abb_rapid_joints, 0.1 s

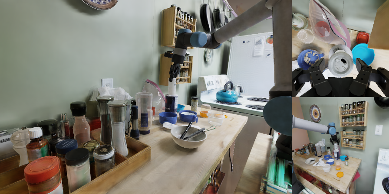R joints -201 -79 98 -119 -83 -36, 608 -60 242, 20 6 -98, 26 -97 0, 66. Camera 98 730 304, 67 -71 -19, -72 -69 1
MoveAbsJ [-201.3,-79.1,98.4,-118.7,-82.9,-35.8], vmax, fine, tool0;
g_MoveTo 65.8;

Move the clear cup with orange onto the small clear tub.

MoveAbsJ [-201.9,-81.8,96.6,-114.2,-82.8,-36.6], vmax, fine, tool0;
g_MoveTo 65.7;
